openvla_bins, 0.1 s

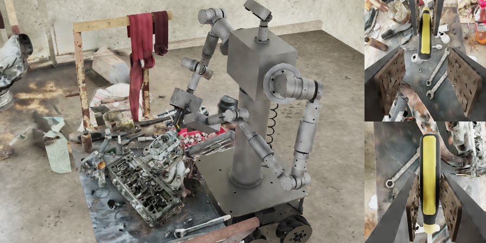R -26 12 2001, -38 93 0, -77 -32 -55, 19. L 15 30 1935, -62 19 76, 77 32 56, 39. Camera 1317, 0 -83 -56

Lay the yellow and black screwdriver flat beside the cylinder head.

128 128 128 128 128 128 0 128 128 128 128 128 128 126
